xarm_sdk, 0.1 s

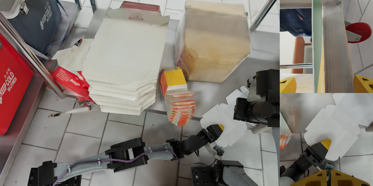R 190 -358 259, 34 -13 -93, -24 -97 4, 0. L 198 -372 0, 46 -89 -2, -1 2 -100, 57. Camera -34 -18 875, 43 0 -90, -1 -100 0
right.set_servo_cartesian([190.4, -358.4, 258.6, 177.4, -21.2, -13.1])
right.set_gripper_position(0)
left.set_servo_cartesian([197.9, -372.2, -0.1, -91.4, 0.4, -152.4])
left.set_gripper_position(518)

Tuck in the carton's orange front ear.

right.set_servo_cartesian([190.6, -358.5, 258.7, 177.4, -21.3, -13.1])
left.set_servo_cartesian([197.9, -372.2, -0.1, -91.3, 0.4, -152.4])
left.set_gripper_position(125)
